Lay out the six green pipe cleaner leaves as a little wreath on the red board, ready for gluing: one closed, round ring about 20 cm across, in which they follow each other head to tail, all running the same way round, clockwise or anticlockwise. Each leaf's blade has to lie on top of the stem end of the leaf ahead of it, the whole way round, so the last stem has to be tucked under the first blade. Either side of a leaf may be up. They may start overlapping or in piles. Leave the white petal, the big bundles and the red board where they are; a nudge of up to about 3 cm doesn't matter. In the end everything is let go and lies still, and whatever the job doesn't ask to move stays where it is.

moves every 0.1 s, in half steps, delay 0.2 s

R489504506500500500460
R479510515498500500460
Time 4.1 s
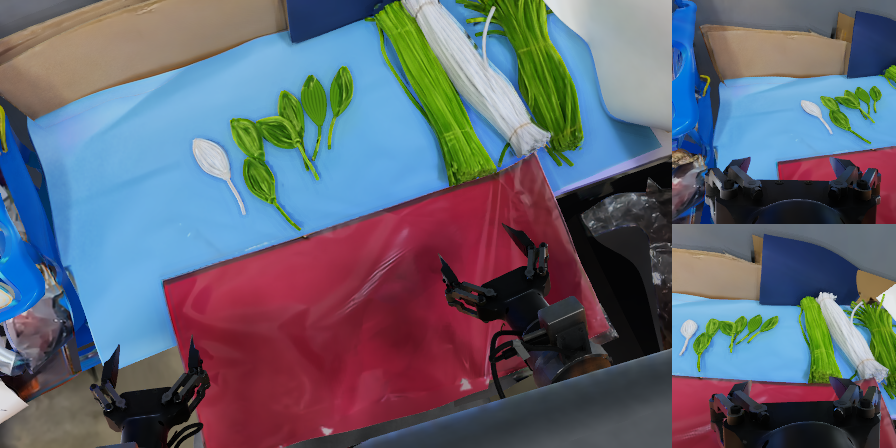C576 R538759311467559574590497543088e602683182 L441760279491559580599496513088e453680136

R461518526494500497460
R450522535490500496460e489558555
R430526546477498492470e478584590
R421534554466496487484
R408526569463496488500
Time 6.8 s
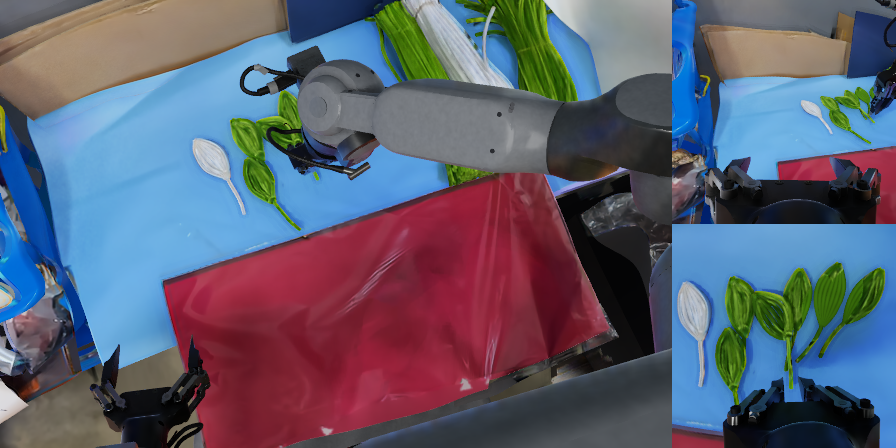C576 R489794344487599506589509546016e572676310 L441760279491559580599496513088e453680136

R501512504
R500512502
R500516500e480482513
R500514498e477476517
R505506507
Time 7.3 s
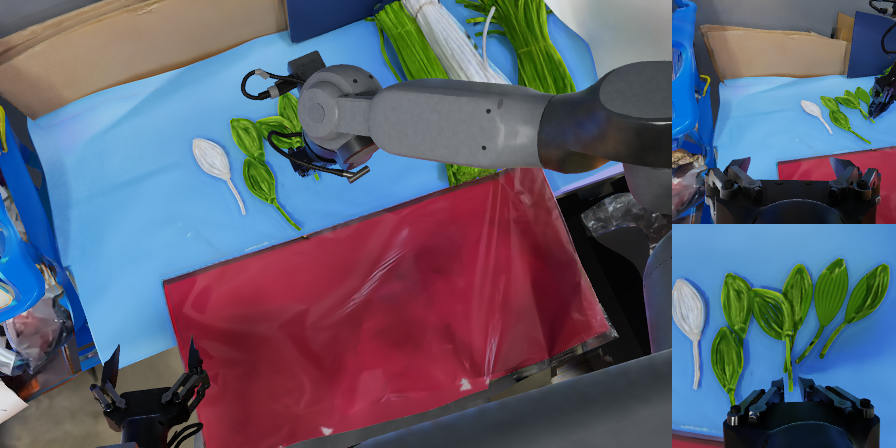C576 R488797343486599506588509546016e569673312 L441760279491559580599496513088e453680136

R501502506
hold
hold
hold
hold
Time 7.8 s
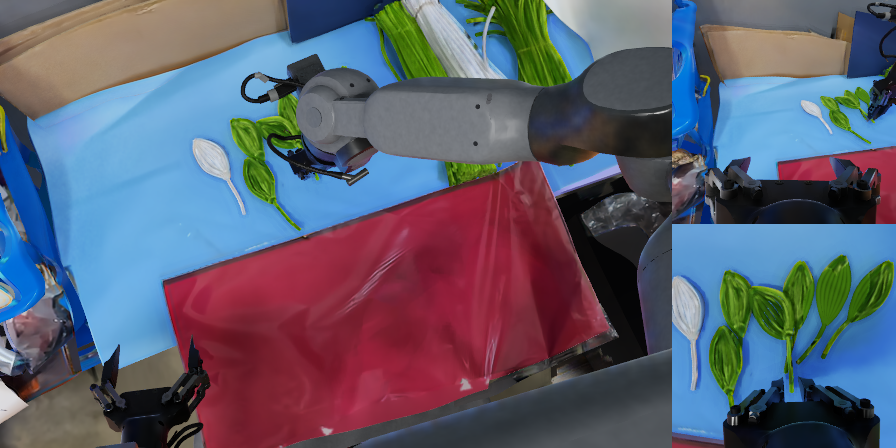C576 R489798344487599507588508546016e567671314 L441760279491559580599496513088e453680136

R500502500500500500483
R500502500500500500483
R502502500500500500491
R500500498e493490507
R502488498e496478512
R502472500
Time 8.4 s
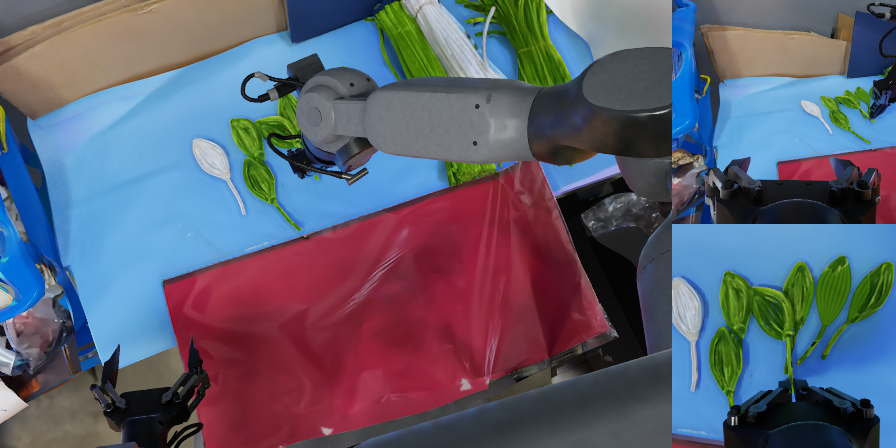C576 R488798344487599506589509546003e568670314 L441760279491559580599496513088e453680136

R509452495500494498497
R516440486500488498497
R526444474498472498497
R536456465499456496497e521426523
R536470467499452494497e505426523
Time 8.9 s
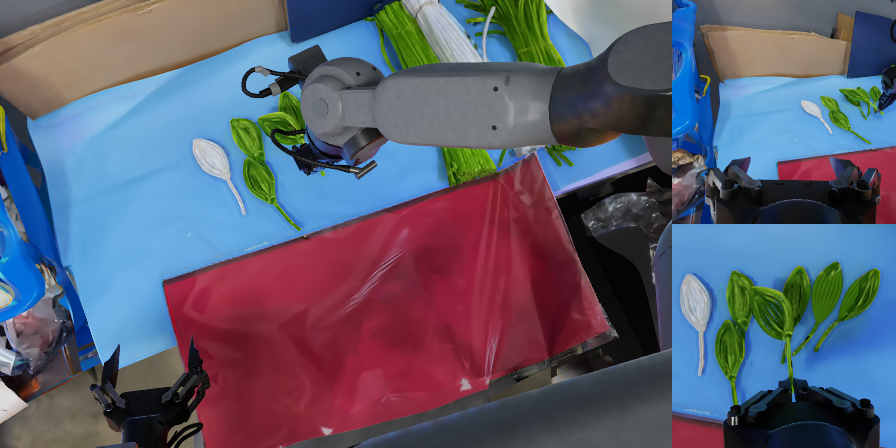C576 R492787342489599505583507555003e571661317 L441760279491559580599496513088e453680136

R535476471499450494497
R535486473497452495497
R535490473497452495497e475428518
R534488475497452495497e469430517
R534490475497452495497
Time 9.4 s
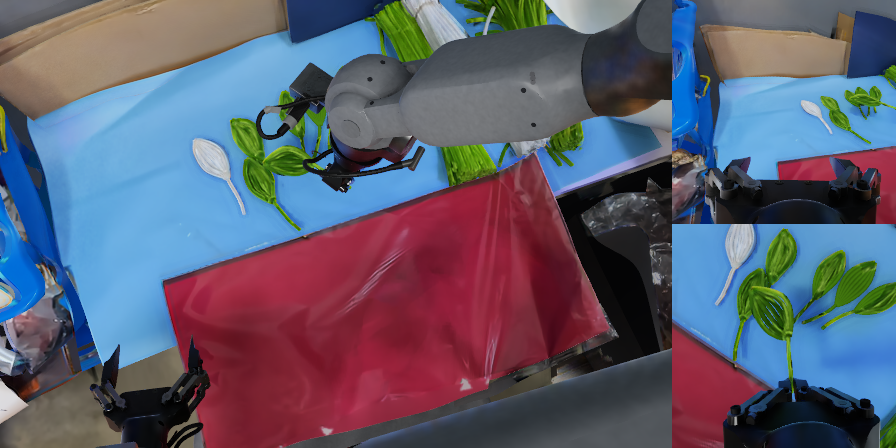C576 R501782334492600499551505586003e572647321 L441760279491559580599496513088e453680136

R536494475497452495497
R533494471494452497497
R535496471494452499497e459444506
R537498473494452499497e450442506
R540498476494452497497
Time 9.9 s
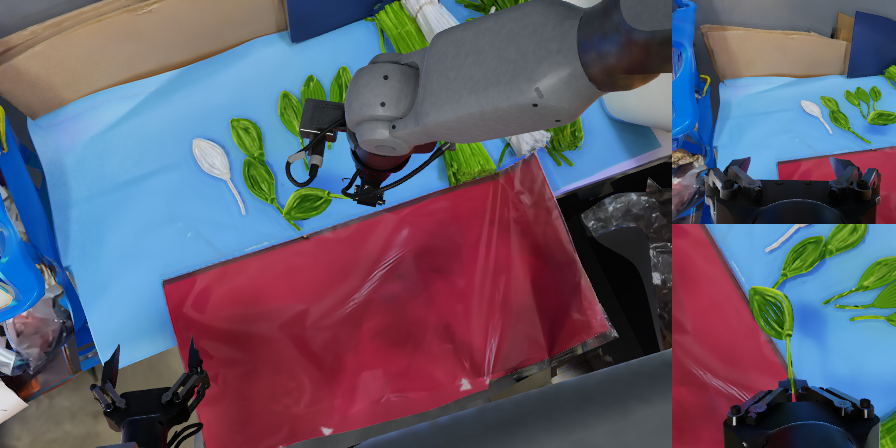C576 R508781328495600492508508599003e566634323 L441760279491559580599496513088e453680136

R538500476494452499497
R537500473494452501497
R537502471494454501497
R537504471492454501497
R537504471492452501497
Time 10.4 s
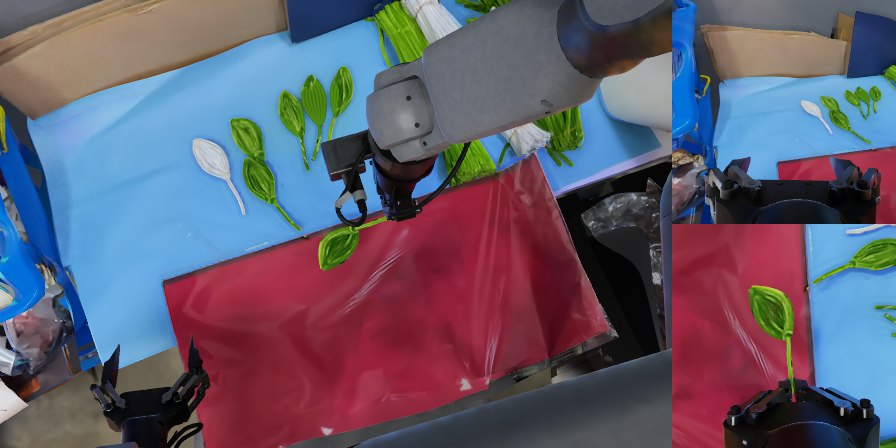C576 R517781322500599487464512592003e559627324 L441760279491559580599496513088e453680136

R541506472491452503497e506500501
R544510466491454503497e516508500
R549522459491462503497
R552528451491466503497
R546532463494482499497
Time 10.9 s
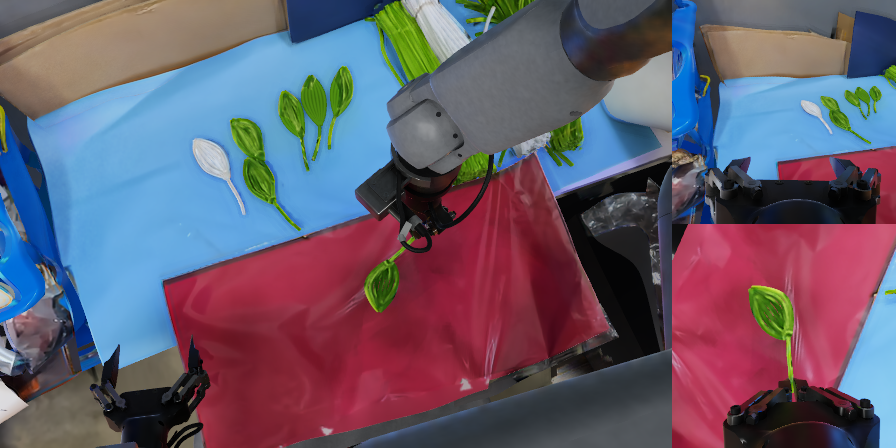C576 R526784315503598482428515568003e559627324 L441760279491559580599496513088e453680136

R530530474496496499497e520532499
R514524488e522528499
R509518495
R500512500
R502510500
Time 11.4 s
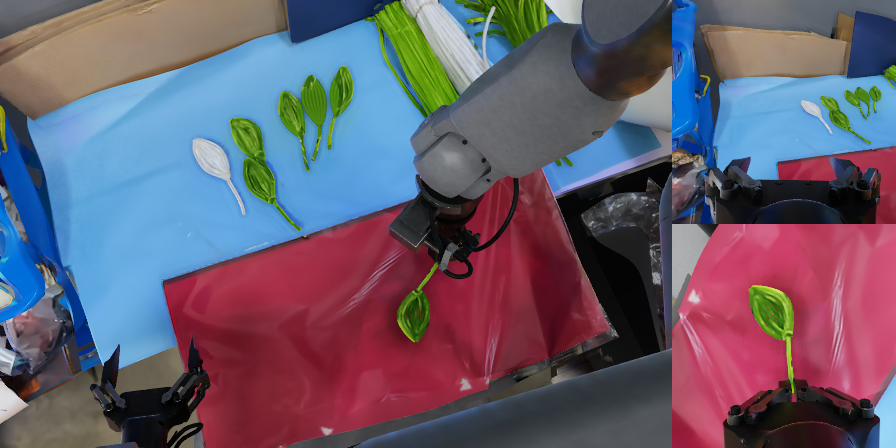C576 R532791309505598480422516561003e561632324 L441760279491559580599496513088e453680136

R500504500
hold
hold
hold
hold
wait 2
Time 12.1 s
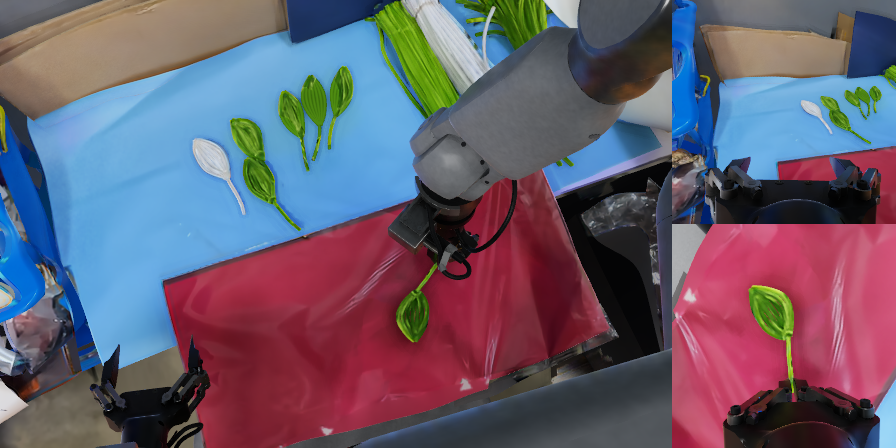C576 R532792309505598480423516561003e561634324 L441760279491559580599496513088e453680136

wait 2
R502506502
R502512502
R502514500
R500510498
R500508498
R501508496e512514498
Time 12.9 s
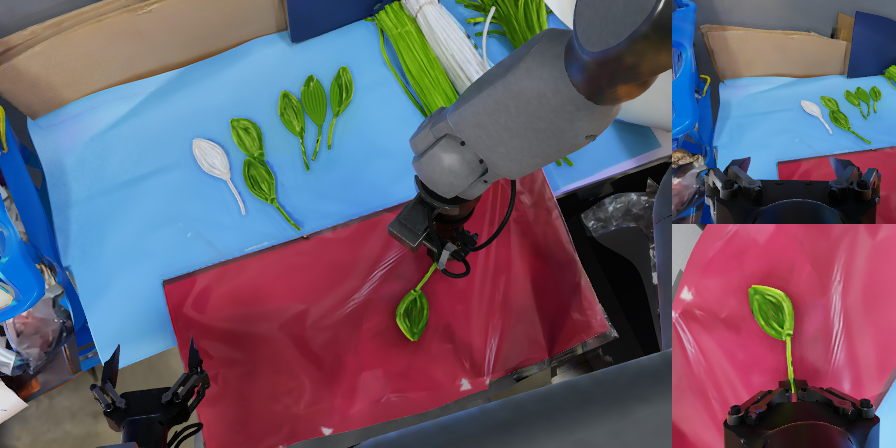C576 R533794310505598479423517561003e561635324 L441760279491559580599496513088e453680136

R499508496e514514498
R498508498
R498506498
R500506498
R500500500
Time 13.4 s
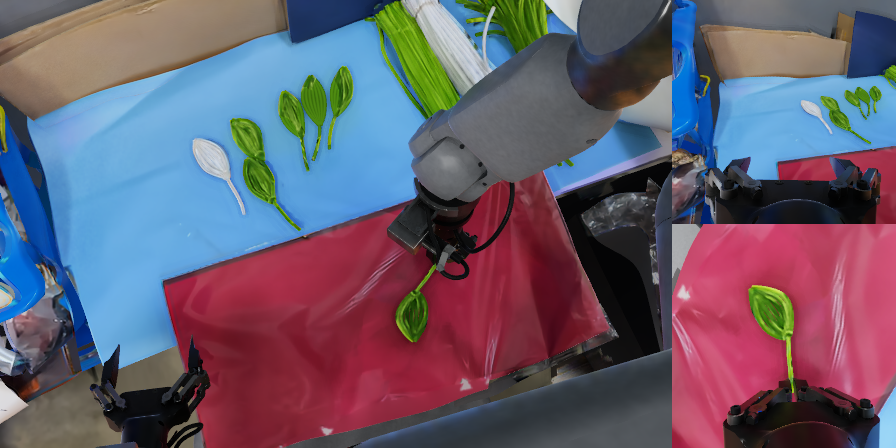C576 R532795310505598479423517561003e562637324 L441760279491559580599496513088e453680136

hold
R500498500
hold
R500498500500500500514
R500496498500500500511
R500484500500500500509
R498474500
R487464518
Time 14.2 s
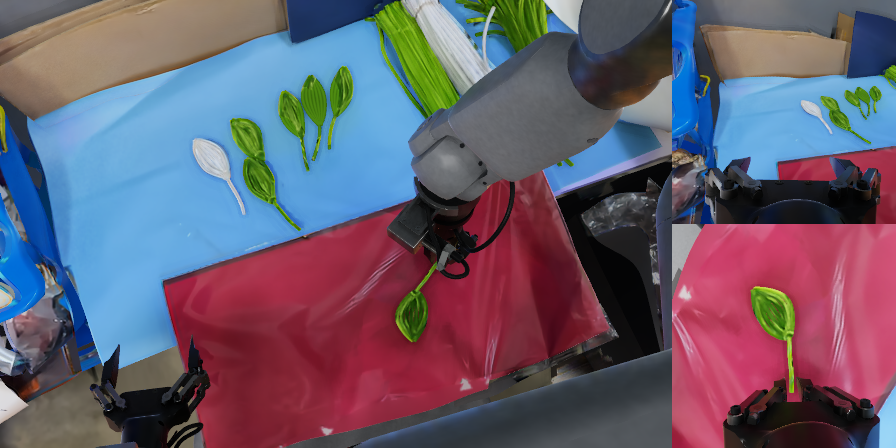C576 R532794310505598479423517561013e562635324 L441760279491559580599496513088e453680136

R477460533500498500500
R454466564505488505500
R439476582509482507500e488494500
R430486598513476508500e482510501
R425494604513472508500
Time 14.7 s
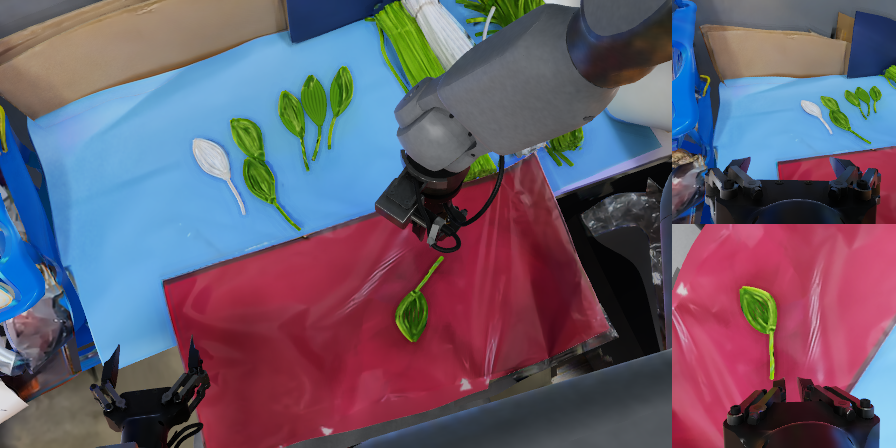C576 R525785320505598482418514555013e558631324 L441760279491559580599496513088e453680136

R423504605513470508500
R422508609515470506500
R428516608516472504500e468554495
R429520604513472506500e473568492
R442526584509484505500
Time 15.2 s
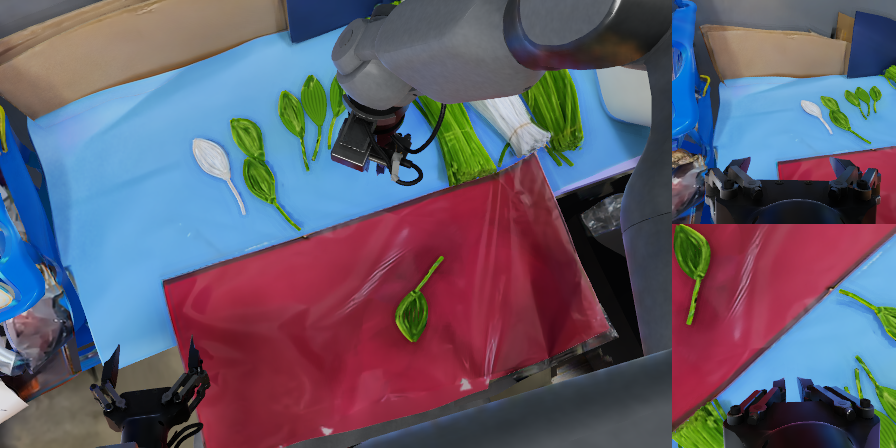C576 R506786347502600495405504530013e548636323 L441760279491559580599496513088e453680136

R452524573508490503500
R466526549504494501500
R482526536e490558484
R491522517e508548489
R495520505
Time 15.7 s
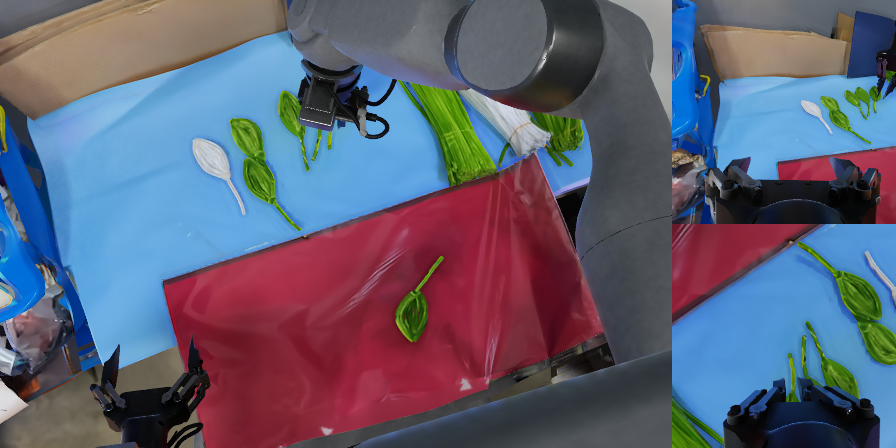C576 R495792362501600500402501519013e541650320 L441760279491559580599496513088e453680136

R500512502
R500506500
hold
R496502497
R496502497
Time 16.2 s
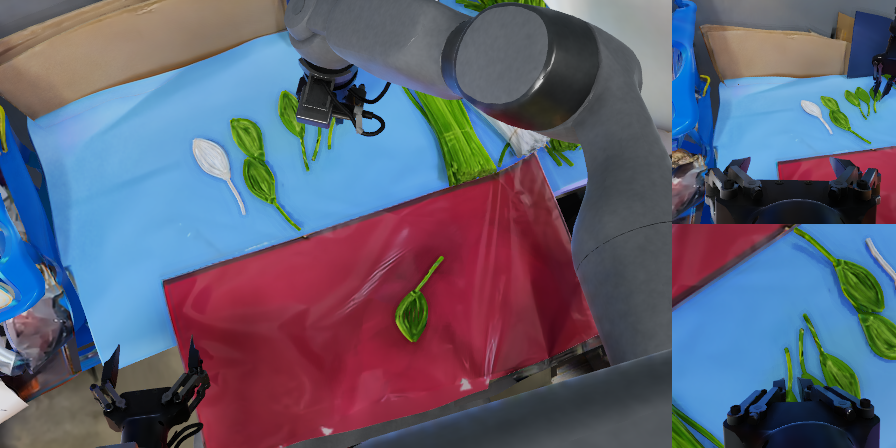C576 R495794363500600500402500521013e541655319 L441760279491559580599496513088e453680136

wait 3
R500506498
R500510498
R500514498
R502514500
R502512500e513522496
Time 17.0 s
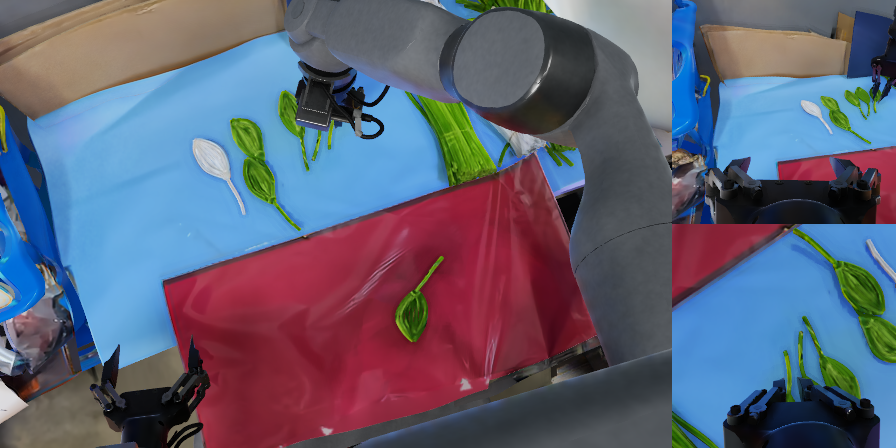C576 R495796362500600499402500521013e541657318 L441760279491559580599496513088e453680136

R502510500e515522494
R500508498
R502506500
R504506503
R502506500
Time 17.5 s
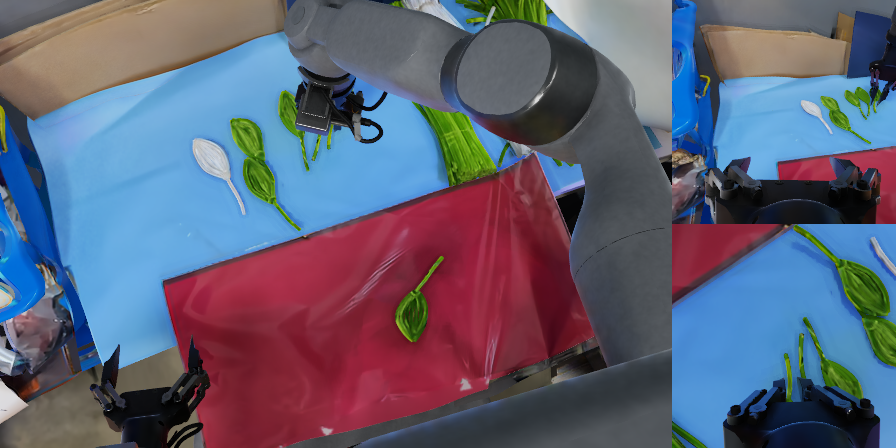C576 R495799362500600500402500521013e542661317 L441760279491559580599496513088e453680136

R500500500
R500500500
hold
hold
hold
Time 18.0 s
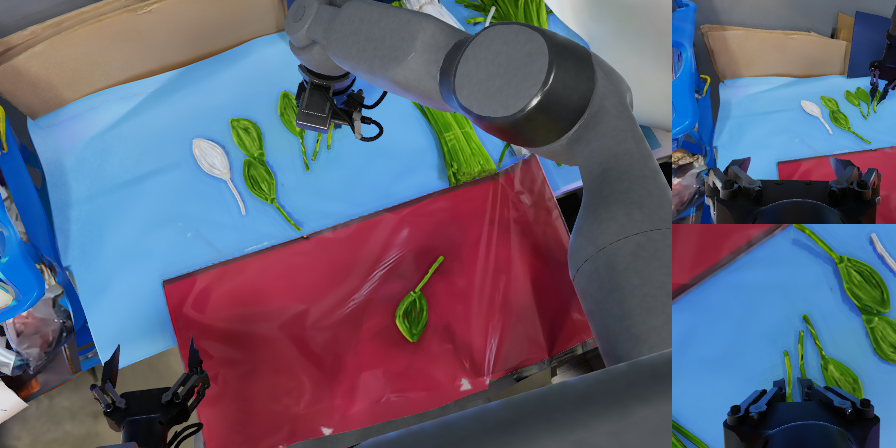C576 R495799363500600500402500521013e541661317 L441760279491559580599496513088e453680136

hold
R500502498500500500486
R500504500500500500486
R500502500500500500493
R500502500500500500495
R502486500500500500495
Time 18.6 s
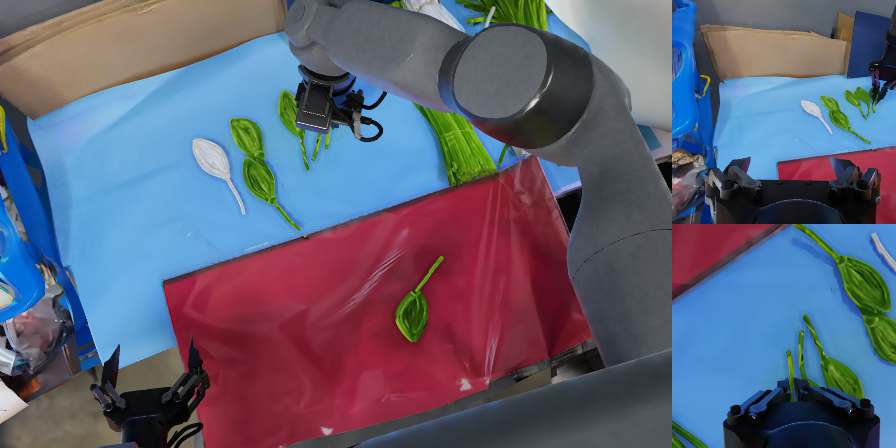C576 R495799363500600500402500521005e542661317 L441760279491559580599496513088e453680136

R502472498500500500495
R504450490500506500495e550462520
R505436479500514500495e565454522
R505442458498530502495
R507454444496542499495
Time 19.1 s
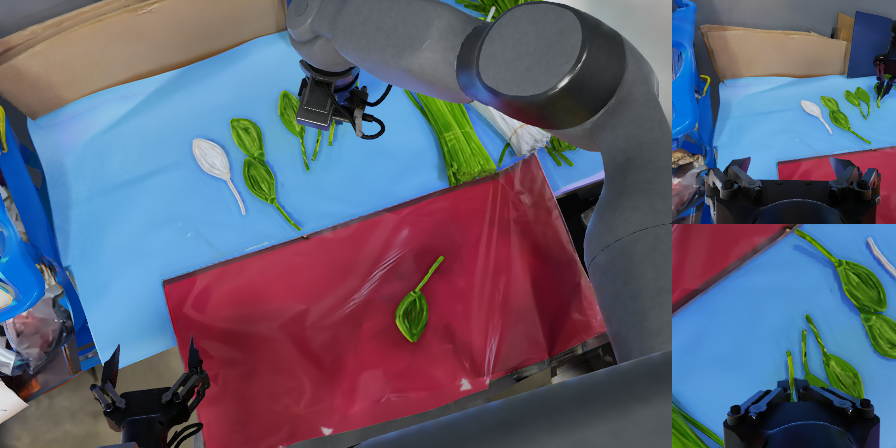C576 R497791361501600500404501527005e548656319 L441760279491559580599496513088e453680136

R511472443496546497495
R509480453496548497495
R511486457496548497495e543510497
R512488459498548498495e545516495
R512494451498548498495
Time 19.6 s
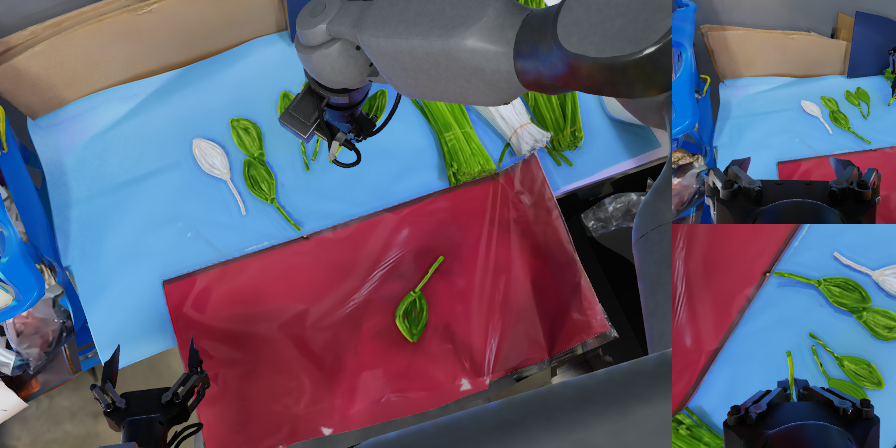C576 R500783350503600498424504565005e561651321 L441760279491559580599496513088e453680136

R509496453499548496495
R509498455499548496495
R511500455499548496495
R513502455499548496495
R513504455499548496495
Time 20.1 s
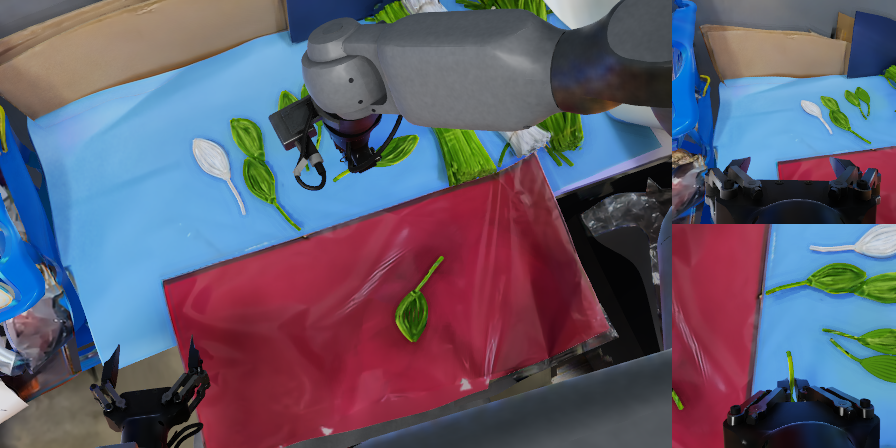C576 R504783339506600495462507592005e566652321 L441760279491559580599496513088e453680136

R527500470504552488495e400376529
R539504472504558486495e414402517
R544508466506562485495e434432508
R544512462506562485495e459462502
R541522448504552486495
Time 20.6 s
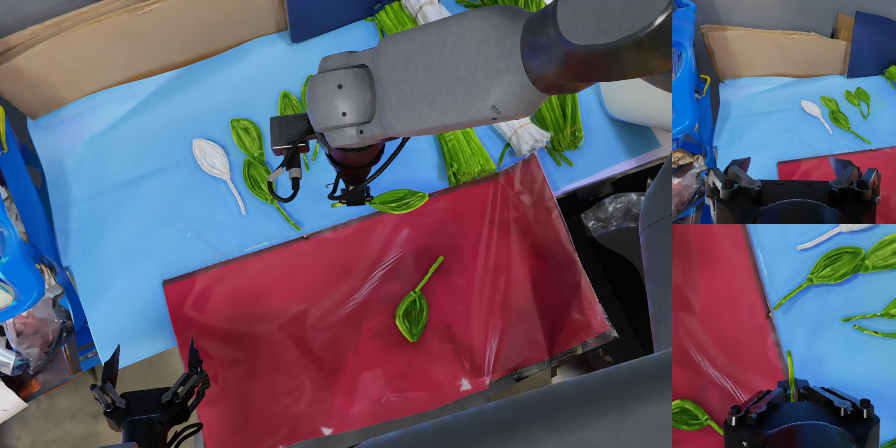C576 R506784328506599491503509600006e558641323 L441760279491559580599496513088e453680136

R534530438502538490495
R520534448499522496495
R510534465498506500495e470508497
R502526488e456494499
R508518503
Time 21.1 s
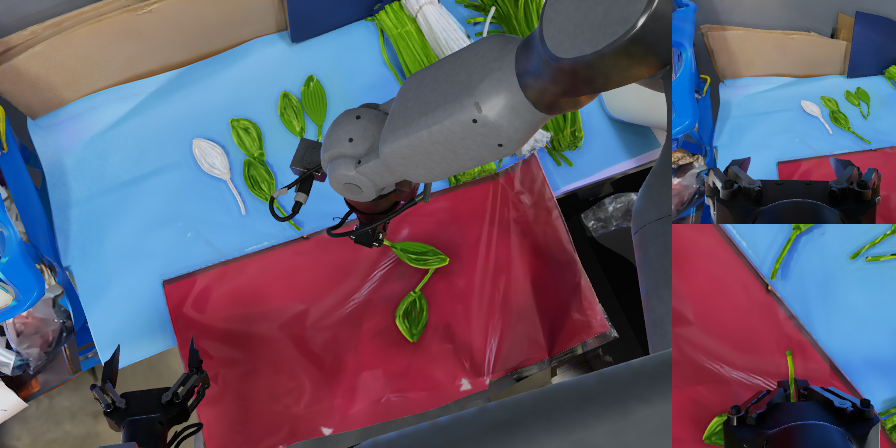C576 R512792315509599490534507594005e555641323 L441760279491559580599496513088e453680136

R505512509
R502512502
R502506502e482496499
R503502505e484492500
R503498509
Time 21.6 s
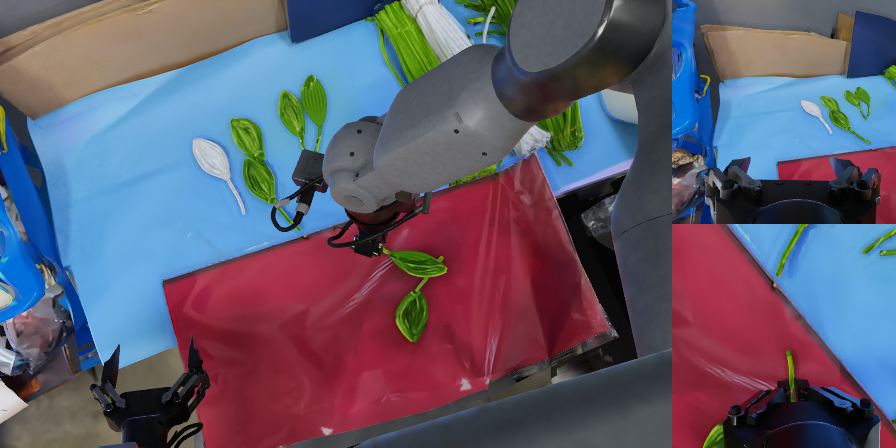C576 R512795315509599490533507594005e550642323 L441760279491559580599496513088e453680136

R501498506
R501498504
R501498504
hold
hold
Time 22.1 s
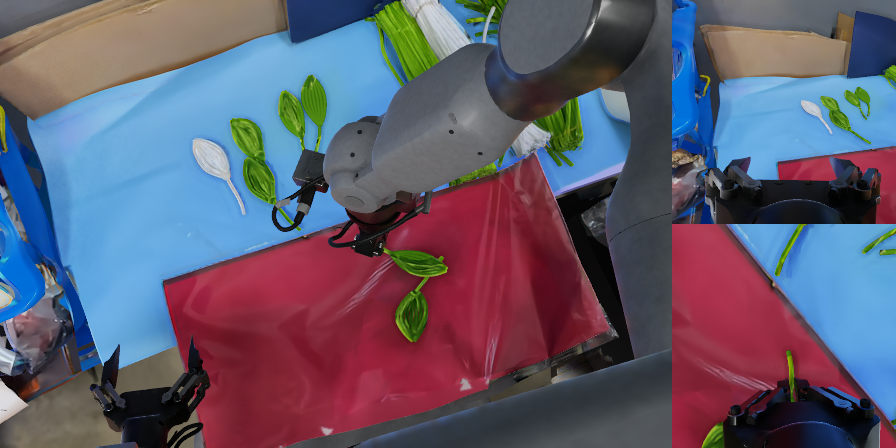C576 R512795316510599490533506594005e548641323 L441760279491559580599496513088e453680136

hold
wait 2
R500500500500500500514
R500498500500500500511
R498484500500500500508
R498470500
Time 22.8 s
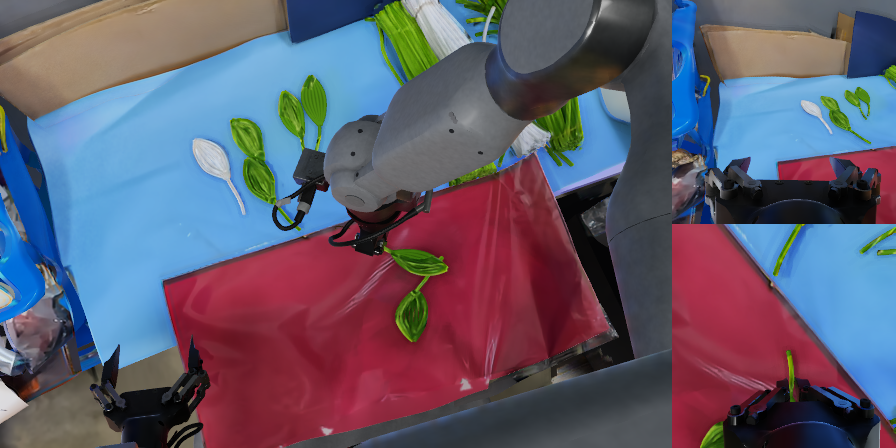C576 R513795316510599490533506594015e548639323 L441760279491559580599496513088e453680136

R476456508502506500500e488460502
R453450515502510502500e478460501
R426462531508524503500
R411478539512538504500
R401494539511544506500
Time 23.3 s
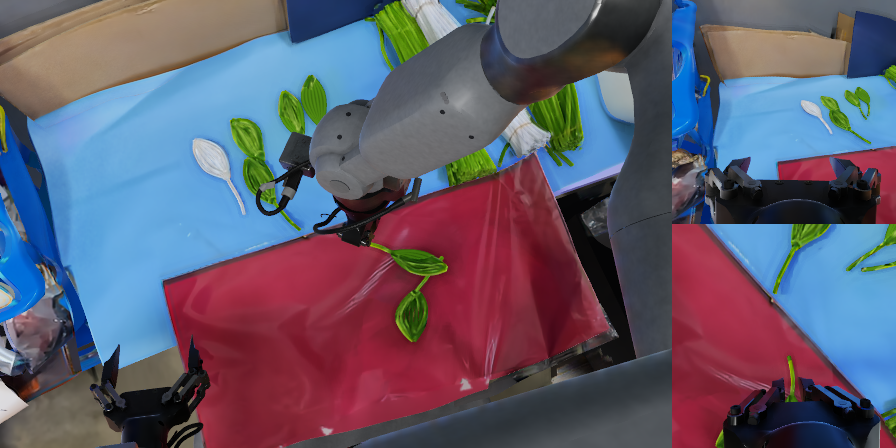C576 R505786319508599492543504590015e545635323 L441760279491559580599496513088e453680136

R403504537511548508500
R409518538511542508500e491562493
R412526535509534507500e492576489
R438532521503522505500
R459530516502510502500
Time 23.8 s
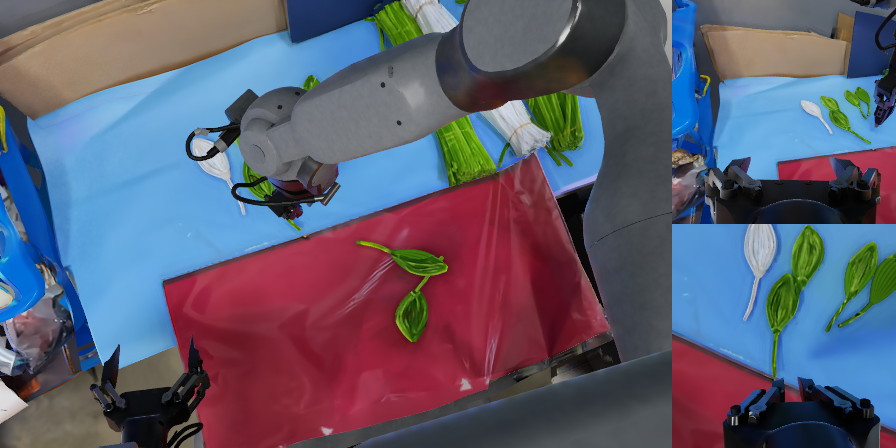C576 R482787328501600500574499568015e540643321 L441760279491559580599496513088e453680136

R480526509e498544490
R491522503e509540491
R498514500
R498504500
hold
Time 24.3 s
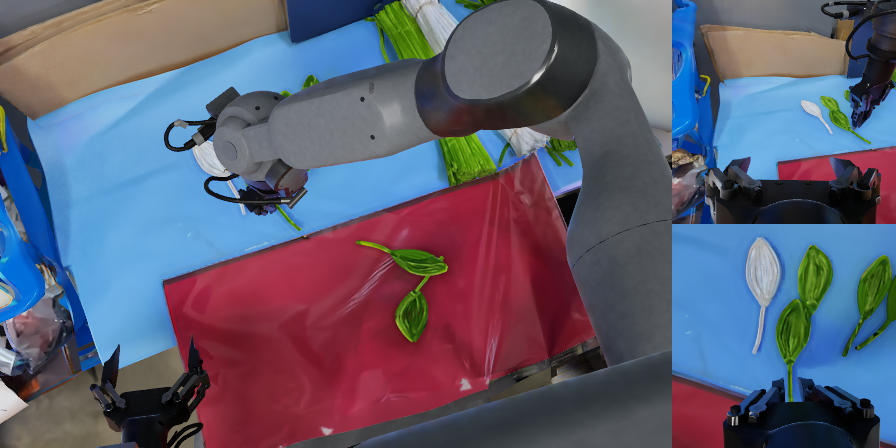C576 R477793330500600500577500564015e539653319 L441760279491559580599496513088e453680136

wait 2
R498506500
R500514500
R500510498
R500510498
R500514500
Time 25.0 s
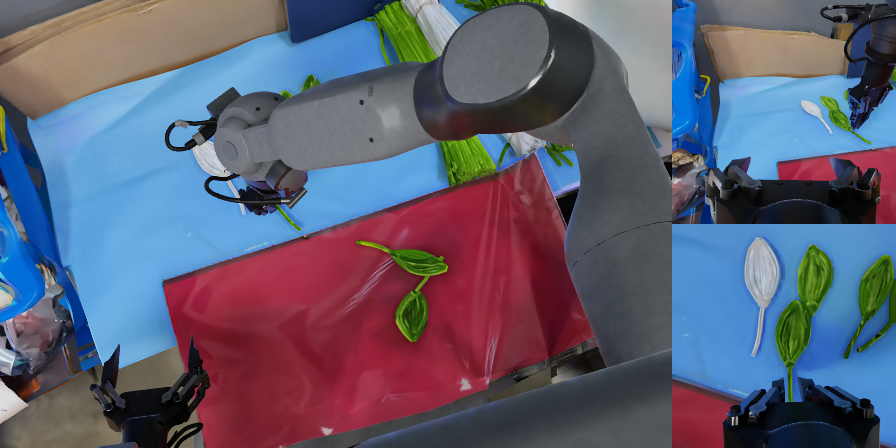C576 R476795331500600500577500564015e539655318 L441760279491559580599496513088e453680136

R500516498e507522495
R502514498e509522495
R500510498
R500508500
R500504500
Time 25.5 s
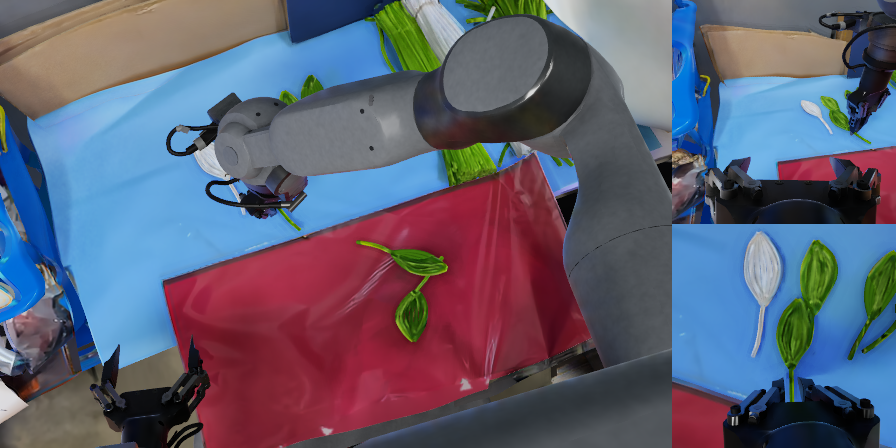C576 R476797330500600500577500564015e539658317 L441760279491559580599496513088e453680136

hold
hold
hold
R498500500500500500484
R498500500500500500484
R498500500500500500492
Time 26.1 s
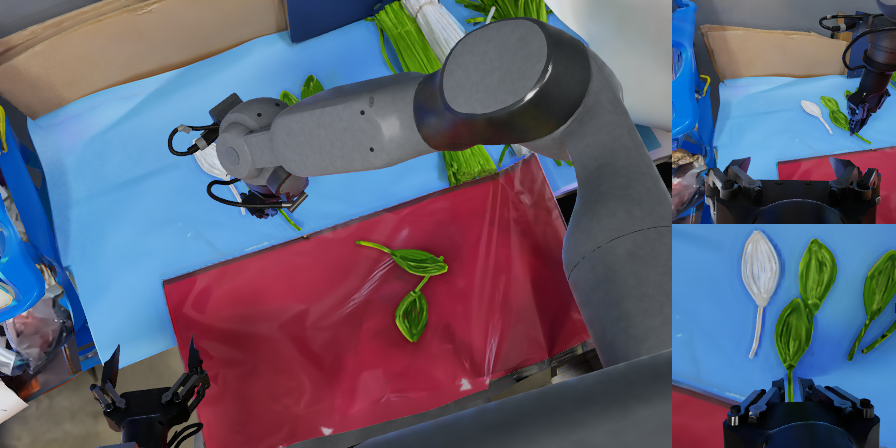C576 R477798331500600501577500564008e539659317 L441760279491559580599496513088e453680136

hold
R500486500
R500472498
R505448493500510500496
R508434485502520500496
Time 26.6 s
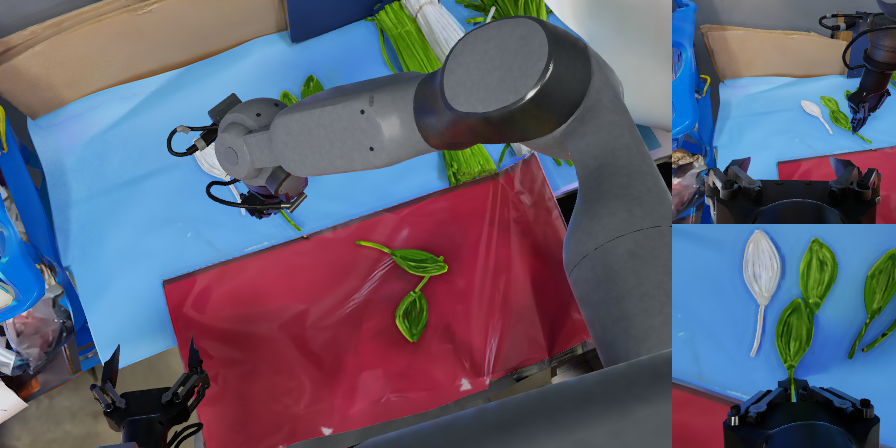C576 R477796330500600500577499564004e541658318 L441760279491559580599496513088e453680136

R512444476502534500496e563494512
R516458464502546500496e571524501
R517478456500550502496
R512486459502548502496
R513492466502550500496e552556480
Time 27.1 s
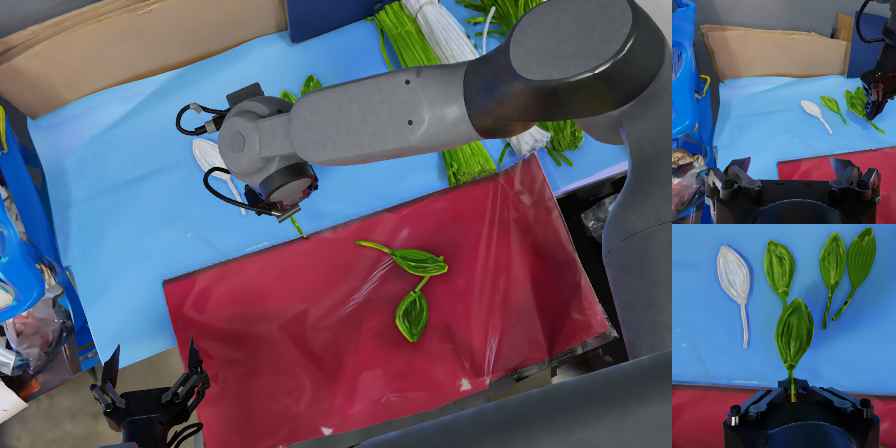C576 R481784325501600503594498534004e553658319 L441760279491559580599496513088e453680136

R515494466502550500496e557572472
R514500462502552502496
R513500466502550502496
R515502468502548502496e537556467
R519504471504550503496e538564461
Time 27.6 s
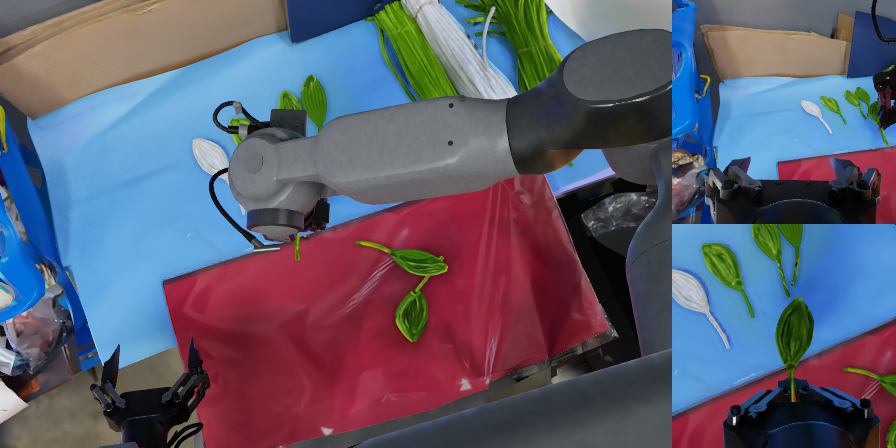C576 R484783318503600505599498487004e564669315 L441760279491559580599496513088e453680136

R516512460502552502496
R518512462504550503496
R523524459504546503496e531554456
R527534454504544503496e535564445
R521540457500528502496
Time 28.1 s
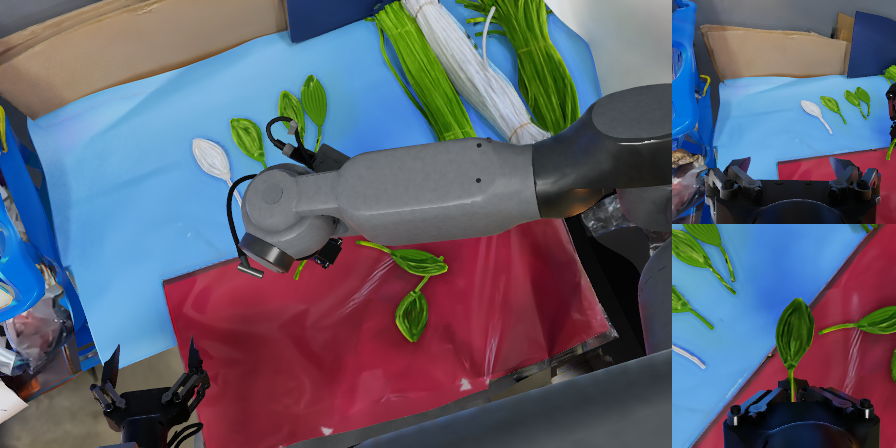C576 R489786311504599509583502445004e571680307 L441760279491559580599496513088e453680136

R512538474498510502496
R507530493
R507524497e502524476
R502516500e501522478
R501512496
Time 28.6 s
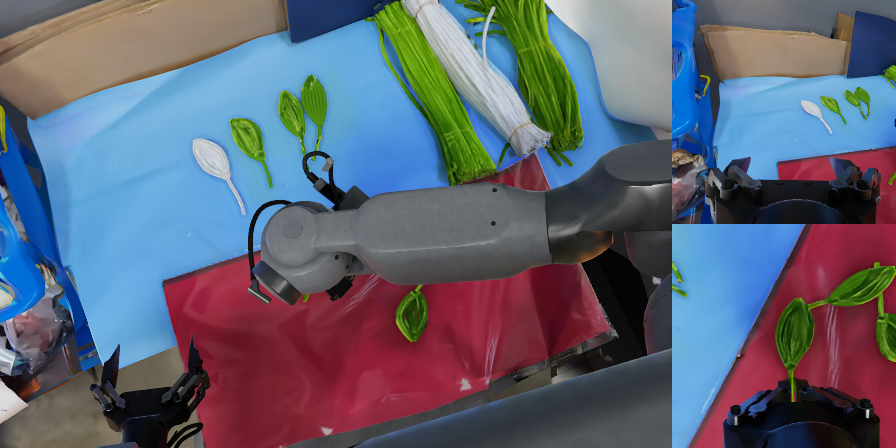C576 R492794306504600509576503435004e574689299 L441760279491559580599496513088e453680136

R500504500
hold
hold
hold
R500498500502500500514
R500498500500500500510
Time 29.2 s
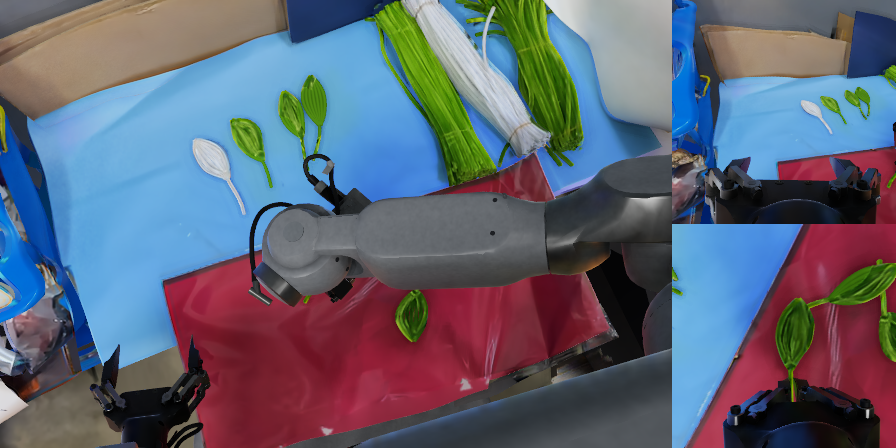C576 R493795305504600508575502434004e575691297 L441760279491559580599496513088e453680136

R500484500500500500507
R502472502
R498458528500496500500
R496454550500494500500e504482515
R496462590500480500500e501474522
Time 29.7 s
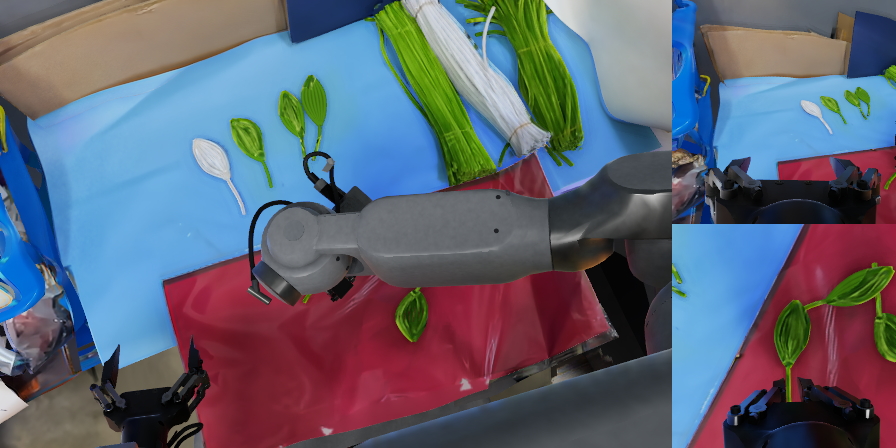C576 R493791305504600507576501435014e575689299 L441760279491559580599496513088e453680136

R496476607496466499500
R502486630496460499500
R499494637494456501500
R501506636494456501500
R503514636496456499500
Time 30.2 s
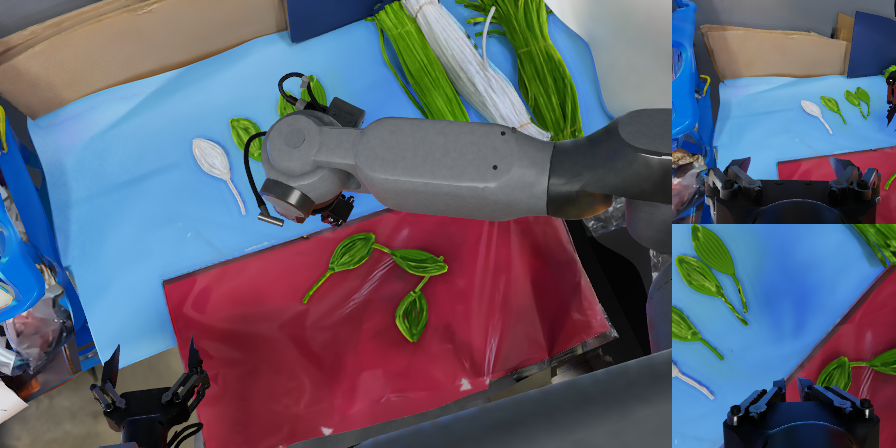C576 R491785331501600503593500464014e571682306 L441760279491559580599496513088e453680136

R506522616498466498500
R508526604500478498500e436496506
R509530572500490498500e447504500
R509528546500500500500
R508524524
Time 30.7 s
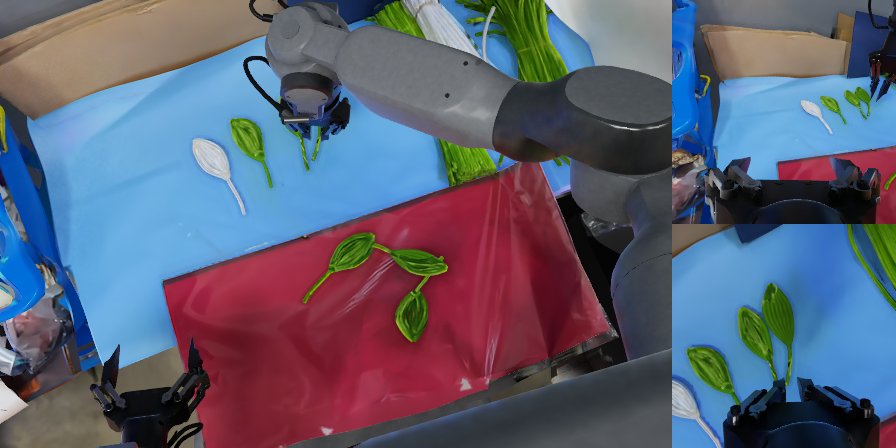C576 R490791357499600500600501492014e559677310 L441760279491559580599496513088e453680136

R506520513
R503512505
R502506498
hold
hold
